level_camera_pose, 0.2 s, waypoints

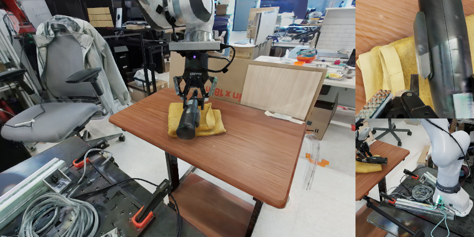R 32 269 487, -13 86 -49, -97 1 26, 53. Camera 332, -4 54 84, 100 7 0
R508567372487586451403501526053

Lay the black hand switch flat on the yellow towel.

R507568372486586451403500526013
